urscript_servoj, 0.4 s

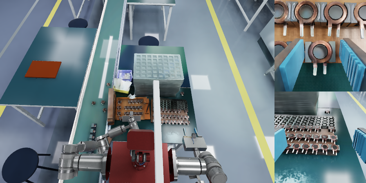R joints 47 -93 80 124 -34 -12 -154, 288 -382 176, 94 2 -34, 2 -100 1, 74. L joints -107 -110 156 -76 17 93 -69, 431 68 35, 43 3 -90, 6 -100 0, 40. Camera -107 18 1342, 53 1 -85, 3 -100 1
servoj([0.8143, -1.6253, 1.3948, 2.1583, -0.5964, -0.2096, -2.6916]) # right
rq_move(0) # right
servoj([-1.8732, -1.9258, 2.7143, -1.3301, 0.2923, 1.6228, -1.2035]) # left
rq_move(119) # left

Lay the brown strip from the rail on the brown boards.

servoj([0.8161, -1.6194, 1.4004, 2.1573, -0.5915, -0.2073, -2.6885]) # right
servoj([-1.8765, -1.9281, 2.7145, -1.3553, 0.2909, 1.6501, -1.1953]) # left
rq_move(126) # left
